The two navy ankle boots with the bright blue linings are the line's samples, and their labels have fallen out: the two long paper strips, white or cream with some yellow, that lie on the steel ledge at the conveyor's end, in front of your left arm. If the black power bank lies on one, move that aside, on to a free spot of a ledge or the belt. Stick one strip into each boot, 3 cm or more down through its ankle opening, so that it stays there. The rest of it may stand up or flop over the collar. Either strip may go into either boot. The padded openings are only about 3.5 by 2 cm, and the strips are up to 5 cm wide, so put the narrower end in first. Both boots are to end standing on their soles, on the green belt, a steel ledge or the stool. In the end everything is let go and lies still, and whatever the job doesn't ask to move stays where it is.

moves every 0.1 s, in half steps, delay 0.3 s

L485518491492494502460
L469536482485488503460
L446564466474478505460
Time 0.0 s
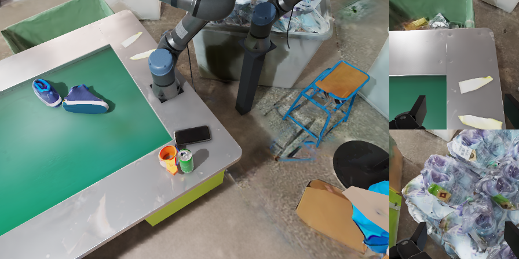C561 R549675634474587541585501552088 L391674541473587541586502552087

L434578459466472506473
L422596447458466508487
L415604443455464509500
L413608435453462509500
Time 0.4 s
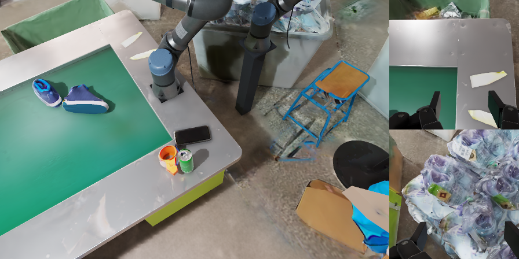C561 R549675634474587541585501552088 L381686535466592521577515562045

L413608435452460511500
L417608432450458510500
L418608431450458510500
L422606428448458509500
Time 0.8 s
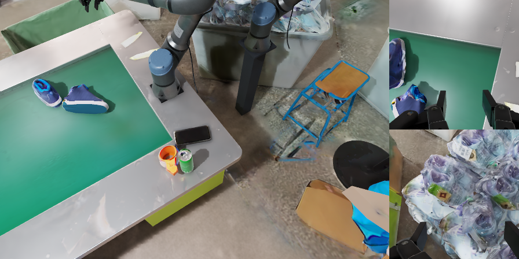C561 R549675634474587541585501552088 L367703525460591489562536570044

L424604427448458509500
L430600430447458511500
L432596430447458511500
L438592431447458511500
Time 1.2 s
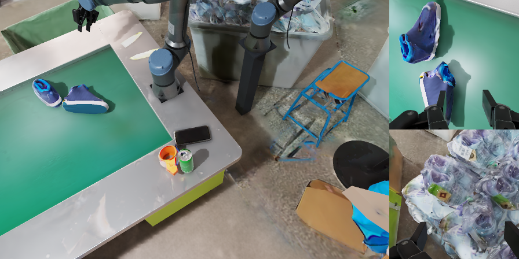C561 R549675634474587541585501552088 L353723511463578450540562568044

L443590431448458509500
L452584437449458512500
L455580439447458511500
L465568445454464510500
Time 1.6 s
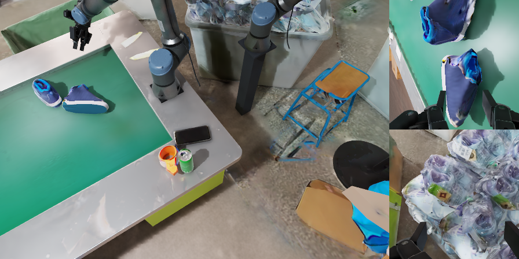C561 R549675634474587541585501552088 L342740499477554419519584551044

L471562450461470507500
L480556456479482504500
L482556459492492502500
L490542466
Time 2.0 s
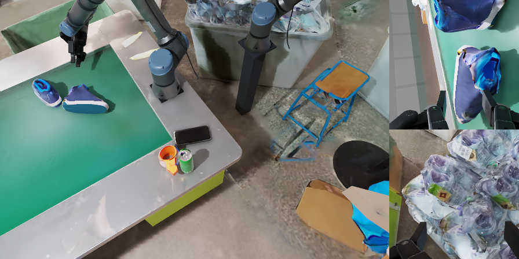C561 R549675634474587541585501552088 L335755487497525403504597525044

L495532474
L498514487
L499508495
hold
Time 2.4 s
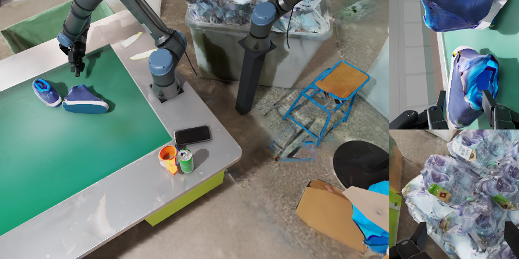C561 R549675634474587541585501552088 L333762482499523403503597523044

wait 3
L500504488
L501510475
L504514458
L503514451
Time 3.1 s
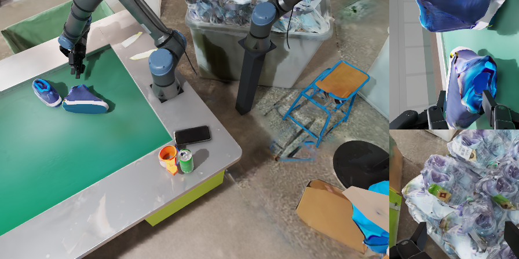C561 R549675634474587541585501552088 L333763481499523403503597523044

L503512455
L502510462
L501504475
L501502482
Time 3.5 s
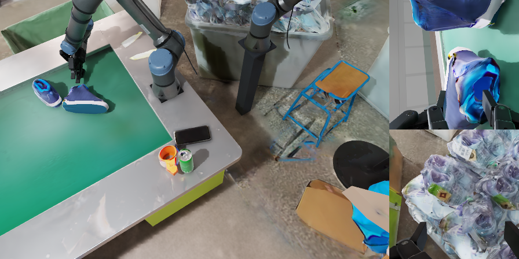C561 R549675634474587541585501552088 L333766473499523403503597523044

L500500493
hold
hold
hold
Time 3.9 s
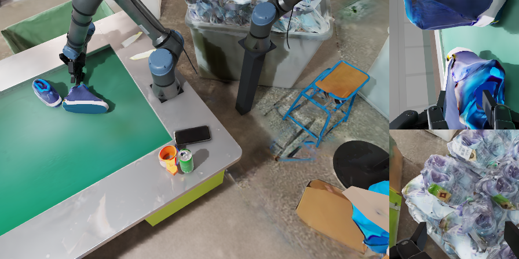C561 R549675634474587541585501552088 L333767470499523403503597523044

L502498497
L503500495
L501500494
L500500496
L500500496
L501500494
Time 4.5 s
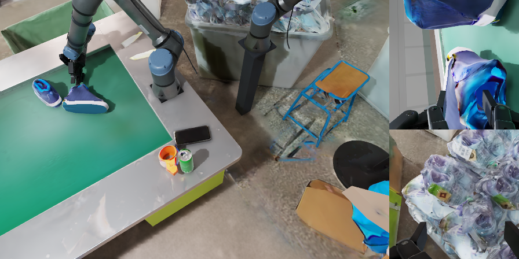C561 R549675634474587541585501552088 L333767469499523403503597523044

L501500494
L501500494
L500500496
L500498496
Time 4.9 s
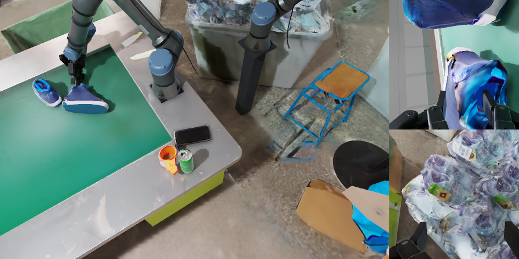C561 R549675634474587541585501552088 L334767468499523403503597523044

L500498496
L501500494
L500500493
L501500494
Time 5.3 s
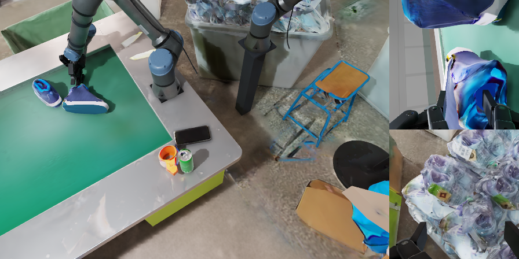C561 R549675634474587541585501552088 L334767467499523403503597523044

L500500496
L500500496
L499500495
L500502493
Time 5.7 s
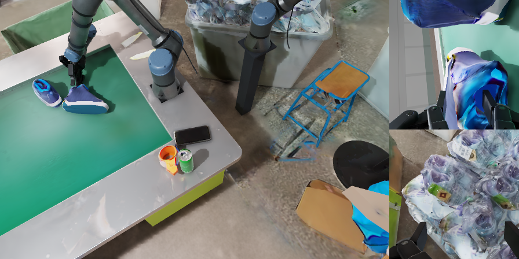C561 R549675634474587541585501552088 L334767466499523403503597523044

L501502494
L501502494
L501502494
L499500495
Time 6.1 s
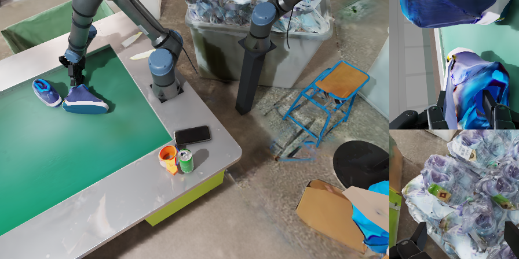C561 R549675634474587541585501552088 L334767465499523403503597523044

L500502496
L500502496
L501502494
L500502493
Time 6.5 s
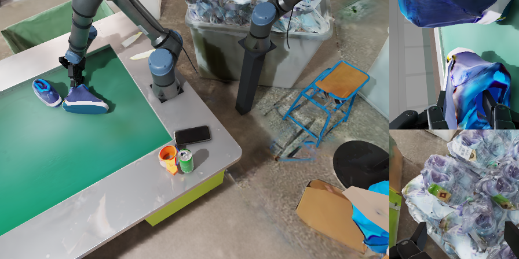C561 R549675634474587541585501552088 L334767464499523403503597523044

L501502494
L500502496
L501502494
L500502493
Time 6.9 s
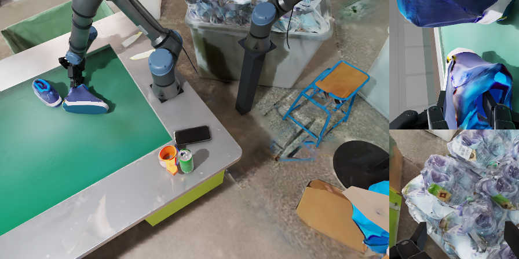C561 R549675634474587541585501552088 L334768463499523403503597523044

L501502494
hold
hold
hold
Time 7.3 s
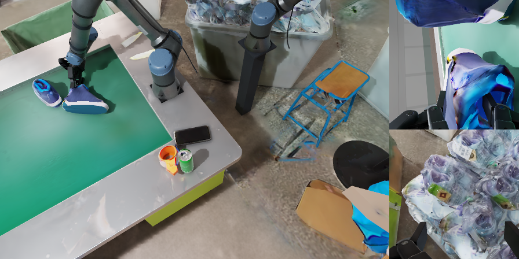C561 R549675634474587541585501552088 L334768462499523403502597523044

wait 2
L500502500500500500460
L500502500500500500460
L500500500500500500460
L500500500500500500472
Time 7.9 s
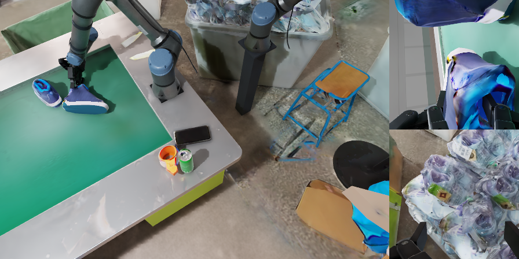C561 R549675634474587541585501552088 L334768462499523403503597523043

L500500500500500500478
L500500500500500500479
L500500500500500500479
hold
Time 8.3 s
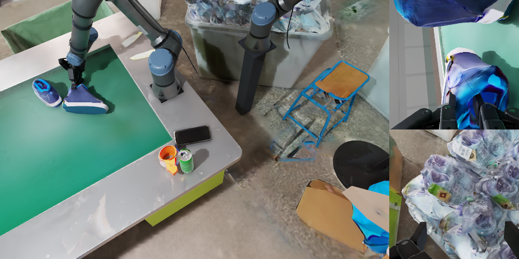C561 R549675634474587541585501552088 L334768462499523403503597523021

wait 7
L499494495507500500490
L499486490512500500490
L497474482519498500490
L495468476519498500490
L494460466521498501490
L496456460521500501490
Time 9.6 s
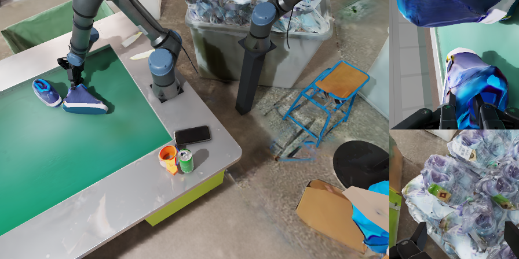C561 R549675634474587541585501552088 L333765460499531405503595531020

L498454457530498501490
L499458458536498498482
L503462460543496498483
L504466458543496498483
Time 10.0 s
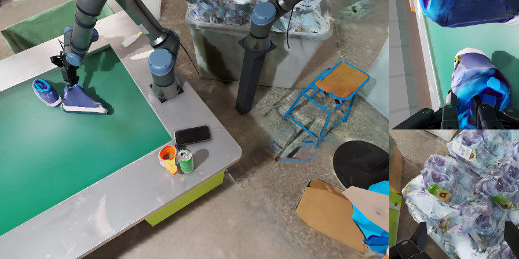C561 R549675634474587541585501552088 L333759454500543410503590543017

L507470457545496499483
L507474457545496499490
L509480457546498497490
L508484456544496496490
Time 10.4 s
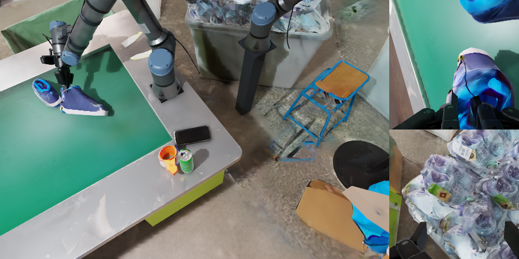C561 R549675634474587541585501552088 L333753446503566425503575566017

L509492454543498498490
L508494456543496498490
L509500454545496499490
L506502455546496497490
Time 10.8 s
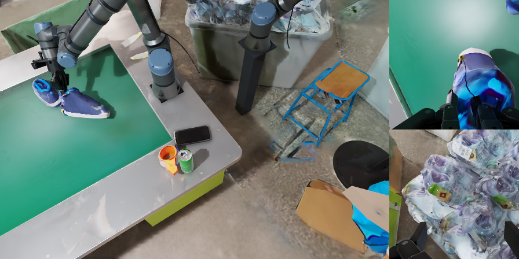C561 R549675634474587541585501552088 L336750438507586450502550586017

L506508455545496499490
L506508455543498498490
L504512458539496497490
L504514463537498496490
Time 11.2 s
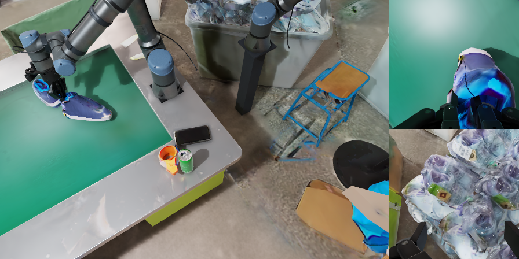C561 R549675634474587541585501552088 L337752430509597477501523597017

L500512472529498498490
L500508477524498498490
L499506483514498499490
L499504486513498498490
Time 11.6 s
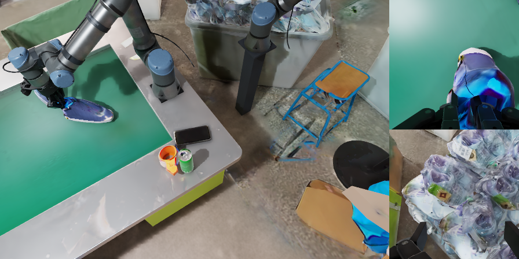C561 R549675634474587541585501552088 L338754423511599499499501600017

L500502493
hold
hold
hold
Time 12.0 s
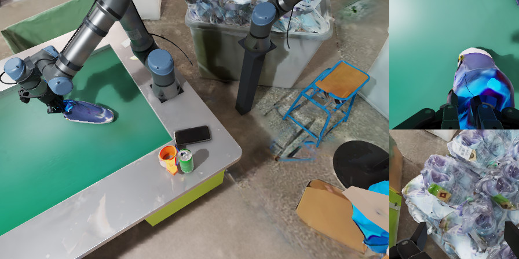C561 R549675634474587541585501552088 L338755421511599506498494600017

L500502500498500499490
L500504500497500498490
L500506500
L500506500495500497490
L500504500
L501504503
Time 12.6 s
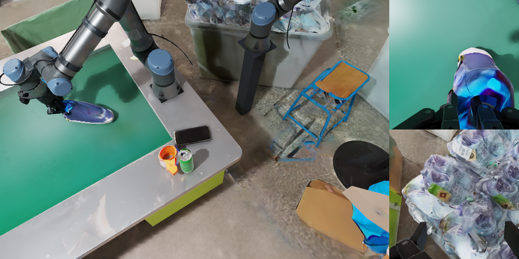C561 R549675634474587541585501552088 L338755421512599504498496600017

L499504502
L499506502
L500506500
L502506501
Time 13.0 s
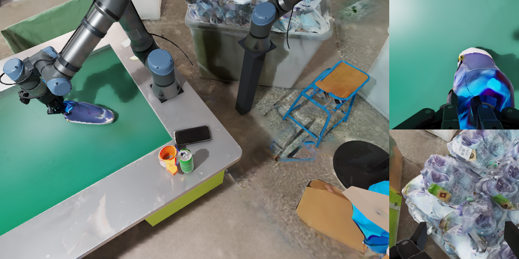C561 R549675634474587541585501552088 L338756421513599503498498600017

L502506501
L502508501
L500508500
L500508500
